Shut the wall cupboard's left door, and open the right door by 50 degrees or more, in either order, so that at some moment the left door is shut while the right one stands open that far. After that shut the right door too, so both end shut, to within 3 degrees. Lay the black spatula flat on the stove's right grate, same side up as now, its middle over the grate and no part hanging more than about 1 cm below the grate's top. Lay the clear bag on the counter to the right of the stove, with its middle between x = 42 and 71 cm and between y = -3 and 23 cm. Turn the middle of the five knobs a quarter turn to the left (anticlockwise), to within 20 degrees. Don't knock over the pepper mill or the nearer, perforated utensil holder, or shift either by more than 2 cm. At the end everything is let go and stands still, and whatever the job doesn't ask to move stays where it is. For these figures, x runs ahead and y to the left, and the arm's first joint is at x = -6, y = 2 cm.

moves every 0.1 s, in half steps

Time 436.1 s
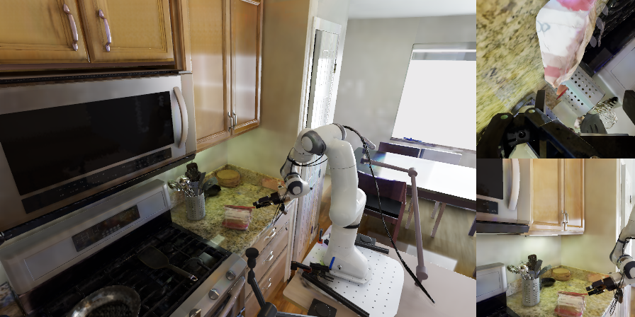C523 R522719579408538497474432431080e597591524

R518490478493498493500
R516490482495498493500
R516488482495498493500
R514486485
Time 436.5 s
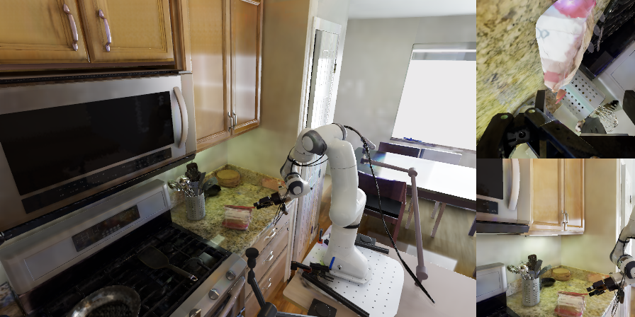C523 R523720578409540496473432432080e598590523

R509484489
R505488492
R500494496
hold
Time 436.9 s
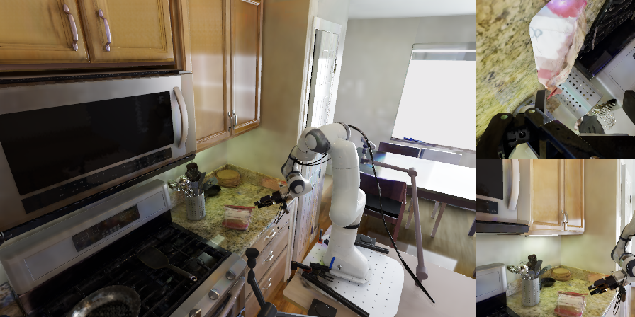C523 R524717577409541496472431433080e601588521

R496506500
R496508502
R498508502
R500506504
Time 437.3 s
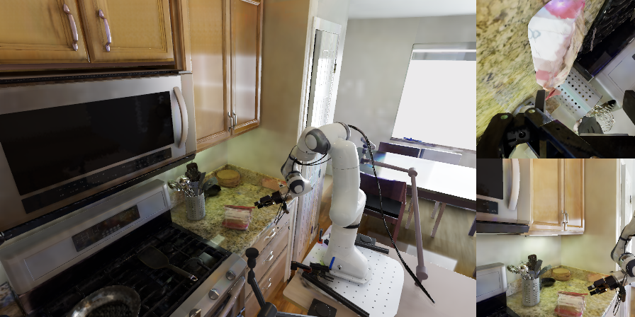C523 R524717576409541495473431433080e601588521

R500506504
R500506504
R498506504
R498506504
R498506504
R498506504
R498506504
R498506504
R498504504
R498502504
R498500502
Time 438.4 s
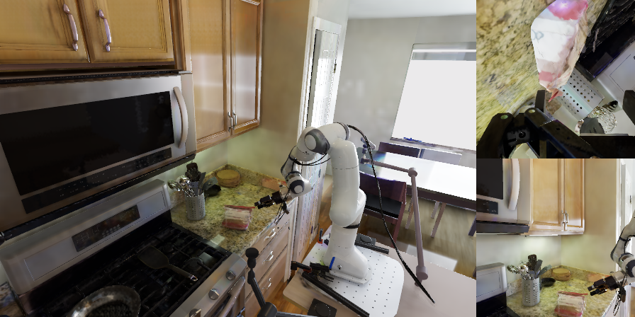C523 R524718577409541495472431433080e600589521

hold
hold
hold
hold
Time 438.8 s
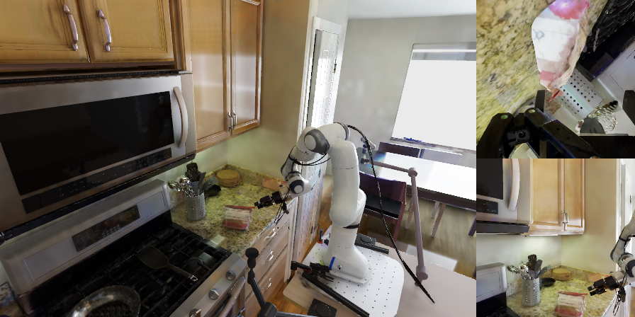C523 R524718577409541495472431433080e600589521

done
